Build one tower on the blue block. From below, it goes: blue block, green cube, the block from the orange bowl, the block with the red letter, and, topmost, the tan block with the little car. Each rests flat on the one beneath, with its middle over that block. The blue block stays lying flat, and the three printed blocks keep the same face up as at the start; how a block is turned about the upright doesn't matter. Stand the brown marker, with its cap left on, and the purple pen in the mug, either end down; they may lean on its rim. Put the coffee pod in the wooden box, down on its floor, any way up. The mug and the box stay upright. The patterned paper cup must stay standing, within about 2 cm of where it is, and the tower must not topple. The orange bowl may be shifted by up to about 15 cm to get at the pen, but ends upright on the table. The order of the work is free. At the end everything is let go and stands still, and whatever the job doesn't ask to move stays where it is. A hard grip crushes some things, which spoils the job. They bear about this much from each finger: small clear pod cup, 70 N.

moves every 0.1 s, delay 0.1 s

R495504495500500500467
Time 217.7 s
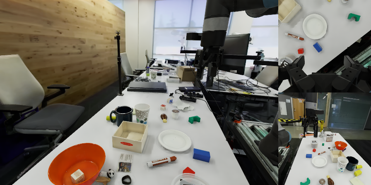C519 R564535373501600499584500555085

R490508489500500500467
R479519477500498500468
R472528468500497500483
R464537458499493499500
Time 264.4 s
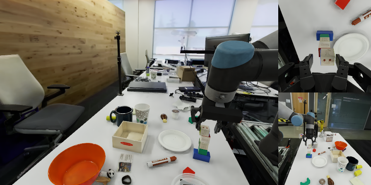C519 R563576353512594532406501533050

R494465501
R479468498500505501488
R465475496499509502488
R442487492497523503489
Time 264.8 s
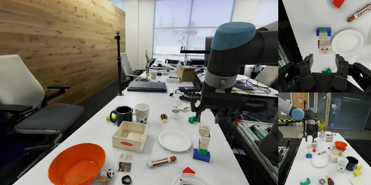C519 R559567353513594531407501536044

R432493490495533504500
R425511489494542505500
R428524489495543506500
R436541491496543506500
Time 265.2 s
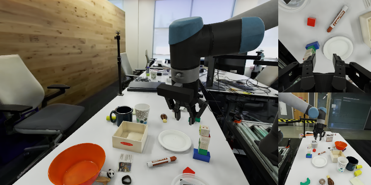C519 R534569349520597517434501575038

R441547492497542507500
R454547494498532506500
R461541495499524505500
R473529498499512503500
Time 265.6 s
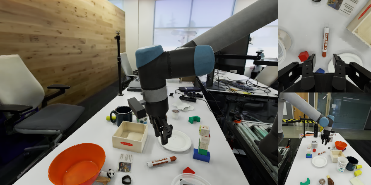C519 R517586346518598505471500596038

R480521499499506502500
R488509500
R492502500
R494497500
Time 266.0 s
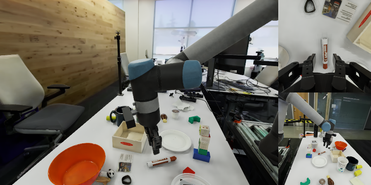C519 R513592346518598504476501597038

R495497500
R495497500
R495497500
R496498500
R498500500
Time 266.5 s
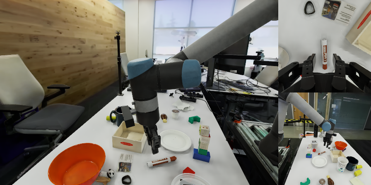C519 R512591346517598504476501597038

hold
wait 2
R502507500
R503514500
R506528500500498500500
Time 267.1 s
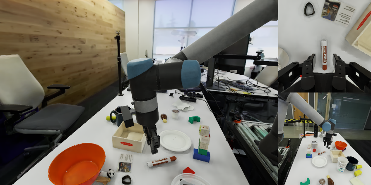C519 R512592346516599504476500597038

R509538501500497499500
R511541501
R510536501
R509526501
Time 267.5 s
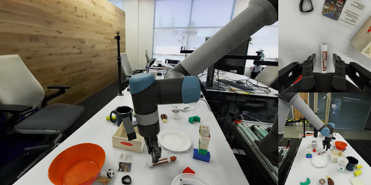C519 R513604346516599504473500596038

R508519502
R506510501
R505506501
R505503501
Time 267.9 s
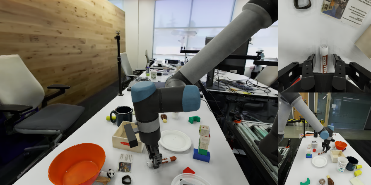C519 R514609346516599504473500596038

R505503501
R504502501500500499462
R503500500500500500462
R502499500500500500463
